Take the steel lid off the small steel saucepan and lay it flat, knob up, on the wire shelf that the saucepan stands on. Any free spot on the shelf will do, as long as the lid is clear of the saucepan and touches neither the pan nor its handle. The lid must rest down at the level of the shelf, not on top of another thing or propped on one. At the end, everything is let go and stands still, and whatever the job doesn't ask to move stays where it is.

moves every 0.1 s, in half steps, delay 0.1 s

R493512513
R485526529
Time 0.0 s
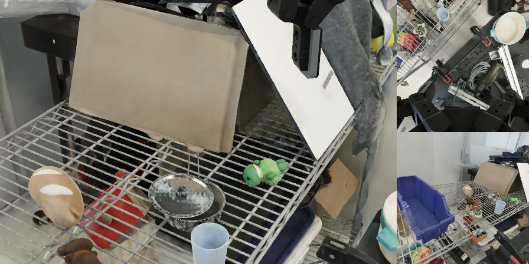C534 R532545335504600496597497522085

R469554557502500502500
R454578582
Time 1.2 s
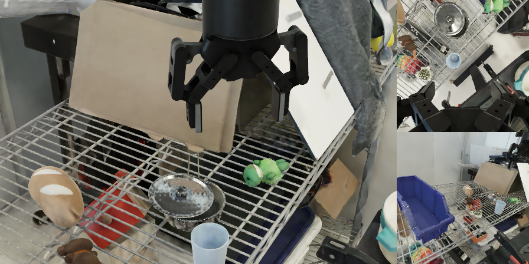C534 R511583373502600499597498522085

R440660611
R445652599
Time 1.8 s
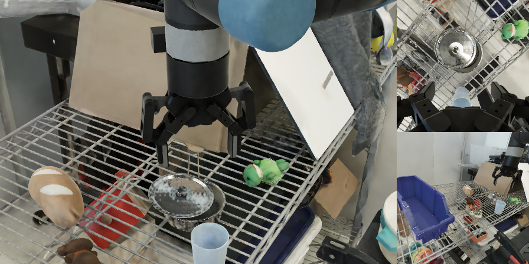C534 R500609391501600500597499522085

R488548523
R495530514
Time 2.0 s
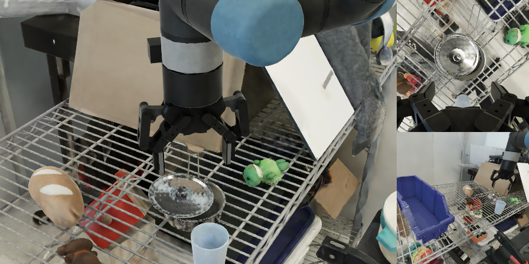C534 R499613394501600500597499522085

R497518506
R500510502
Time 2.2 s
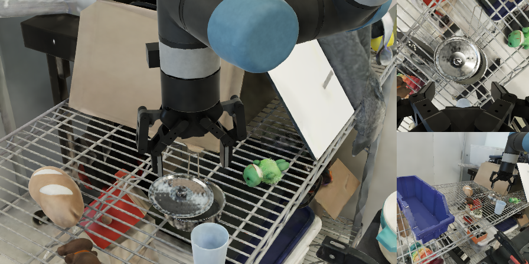C534 R498615395501600500597499522085

R500508500
R502506500
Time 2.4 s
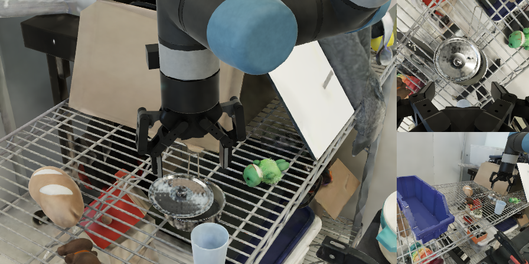C534 R498615395501600500597499522085

R502504500
hold
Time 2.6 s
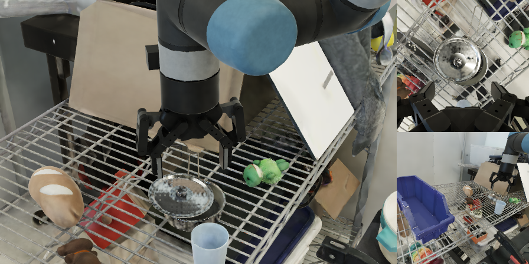C534 R498616395501600500597499522085

hold
hold
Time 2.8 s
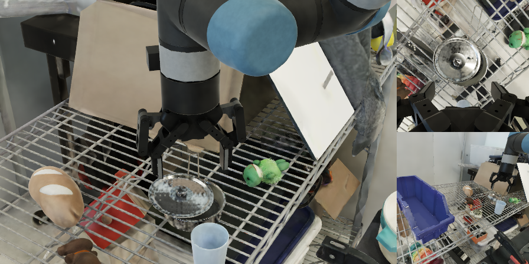C534 R498616395501600499597499522085

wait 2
R495506506502500504460
R491514513503500506460
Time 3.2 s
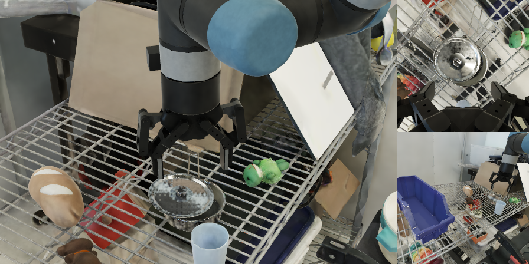C534 R498616395501600499597499522085

R484528525505500511460
R479542532505500513490
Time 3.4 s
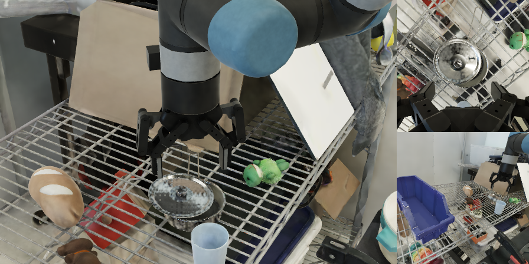C534 R498617396499600500597501522074

R479550532505500513464
R481554528503500512478
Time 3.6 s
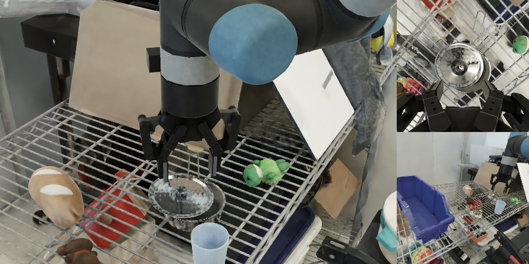C534 R496620398497600501597503522047

R484552523503500510491
R489546515501500506493
